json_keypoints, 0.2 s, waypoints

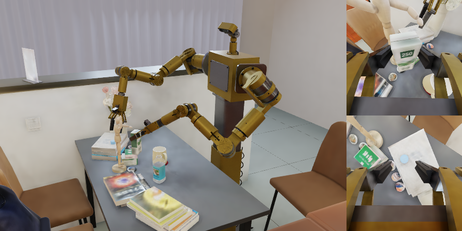R 650 -172 161, 25 18 -95, 58 -82 0, 59. L 578 70 209, 49 -66 -57, -81 -59 0, 57. Camera 936 1679 934, -32 -88 -34, -94 34 0
{"right": {"points": [620.4, -193.6, 275.8, 627.3, -140.1, 161.5, 672.9, -204.8, 161.4]}, "left": {"points": [519.9, 149.4, 277.2, 547.0, 47.3, 208.4, 609.2, 92.9, 208.7]}}

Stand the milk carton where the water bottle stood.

{"right": {"points": [620.3, -193.5, 275.6, 626.8, -139.6, 161.3, 673.0, -205.2, 161.2]}, "left": {"points": [508.5, 146.6, 290.3, 550.1, 55.4, 221.8, 580.4, 76.3, 222.2]}}
